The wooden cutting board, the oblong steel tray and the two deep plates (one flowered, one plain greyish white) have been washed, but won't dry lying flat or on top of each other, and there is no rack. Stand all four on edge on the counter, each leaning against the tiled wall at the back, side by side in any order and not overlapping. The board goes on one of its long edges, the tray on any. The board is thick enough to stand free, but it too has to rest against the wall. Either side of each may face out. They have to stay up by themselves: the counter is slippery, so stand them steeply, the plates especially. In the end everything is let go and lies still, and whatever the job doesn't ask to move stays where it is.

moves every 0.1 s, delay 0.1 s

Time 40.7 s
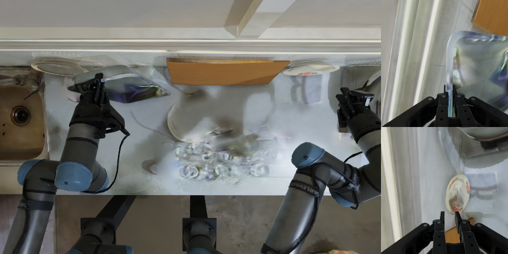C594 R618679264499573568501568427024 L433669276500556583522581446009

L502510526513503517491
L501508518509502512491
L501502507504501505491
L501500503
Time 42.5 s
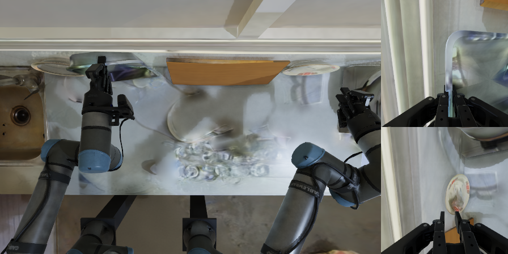C594 R618679264499573568501568427024 L434671286496541591503591459009

L500505500
L500505499
L500505500
L500506500
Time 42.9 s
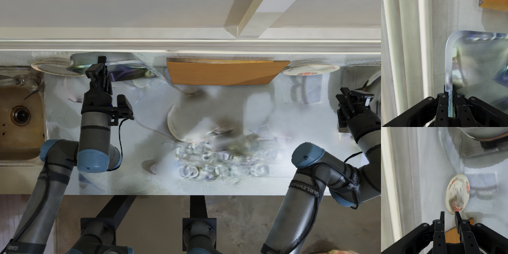C594 R618679264499573568501568427024 L434672286497541591503591459009

L500506500
L500506500
L500507500
L500507500
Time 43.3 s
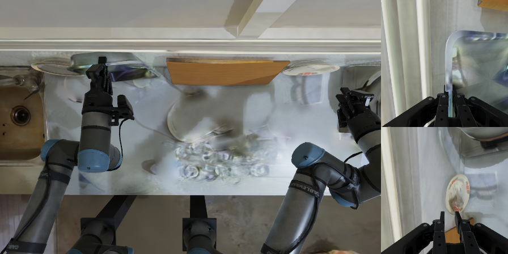C594 R618679264499573568501568427024 L434673286497541591503591459009

L500507500
L500508500
L500509500
L500500500500500500491
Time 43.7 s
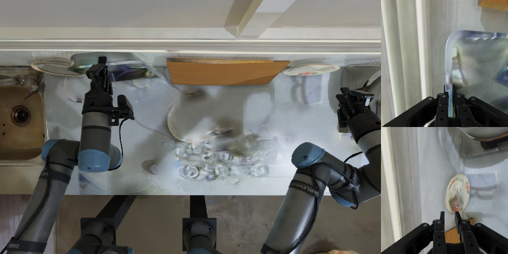C594 R618679264499573568501568427024 L434673286497541591503591460009

hold
hold
hold
hold
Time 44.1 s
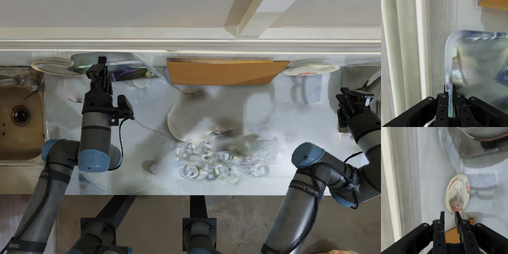C594 R618679264499573568501568427024 L434673286497541591503591460009

L500500500500500500514
L500500499500500500513
L500499497500500500514
L500499496500500500506
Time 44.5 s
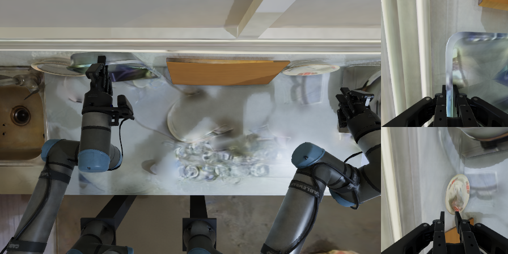C594 R618679264499573568501568427024 L434672286497540591503591460019

L500498489
L501496484
L501489470
L501485461
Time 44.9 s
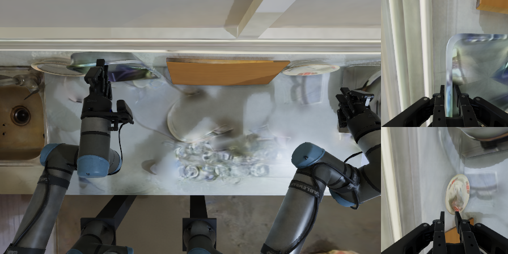C594 R618679264499573568501568427024 L434670282497540592503592460022

L501482453
L502482452
L502482454
L501483455
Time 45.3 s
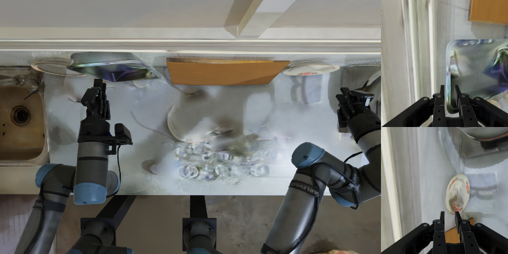C594 R618679264499573568501568427024 L435663266497540592503592460022

L501488467
L501492476
L501498490
L500501495
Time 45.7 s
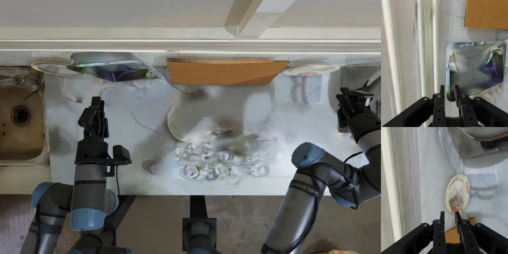C594 R618679264499573568501568427024 L435658255497540592503592460022

L500504500
L500504500
L500503500
hold
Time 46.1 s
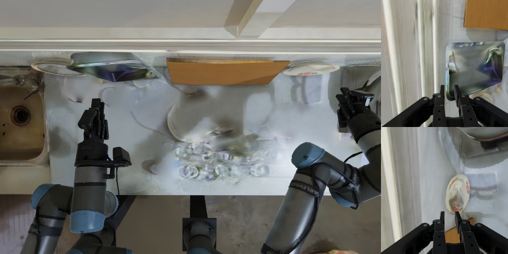C594 R618679264499573568501568427024 L435658254497540592503592460022

hold
hold
hold
hold
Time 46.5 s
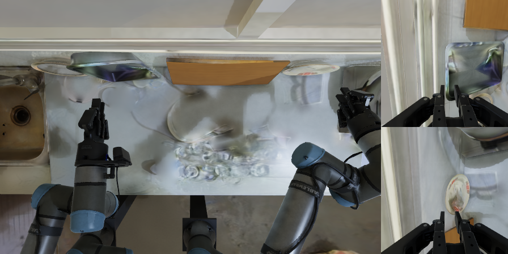C594 R618679264499573568501568427024 L435659254497540591503591460022

hold
hold
hold
hold
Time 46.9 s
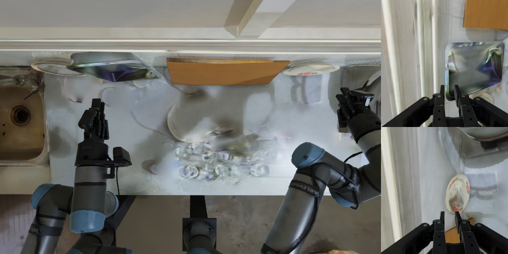C594 R618679264499573568501568427024 L435659254497540591503591460022

hold
hold
hold
hold
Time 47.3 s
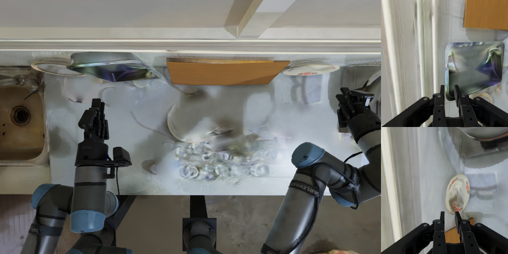C594 R618679264499573568501568427024 L435659254497540591503591460022

done
